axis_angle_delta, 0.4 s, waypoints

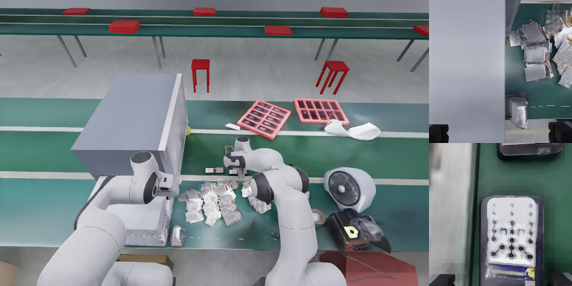R 664 -143 16, -12 -1 -99, 99 6 -12, 69. L 322 273 302, -3 -1 -100, -1 -100 1, 78. Camera -96 17 1131, 67 0 -74, 1 -100 1

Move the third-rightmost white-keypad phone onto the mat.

right position: 0.3 0.1 -0.8; rotation: 0.06 -0.97 0.22 0.3; gripper: 6.9
